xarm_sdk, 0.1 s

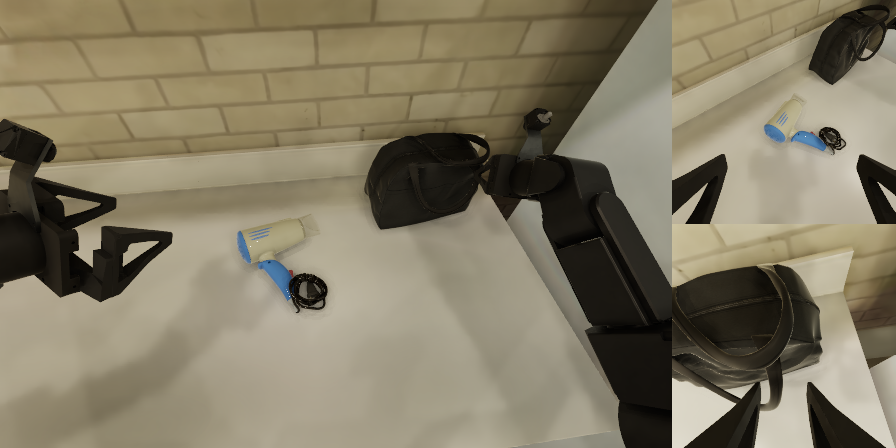R 757 -404 177, 76 13 -64, -1 -98 -20, 35. L 572 131 299, 69 -48 -54, -57 -82 0, 99. Base. Camera 340 -91 569, 63 -4 -78, -5 -100 0
right.set_servo_cartesian([756.6, -404.1, 177.0, -162.9, -47.7, -13.1])
right.set_gripper_position(298)
left.set_servo_cartesian([572.5, 130.7, 298.8, 179.8, -57.1, -34.3])
left.set_gripper_position(843)
base.move(0.0, 0.0, 0.0)

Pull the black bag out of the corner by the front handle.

right.set_servo_cartesian([761.4, -402.2, 172.4, -162.9, -47.7, -13.1])
right.set_gripper_position(310)
left.set_servo_cartesian([572.4, 130.6, 299.0, 179.9, -57.1, -34.4])
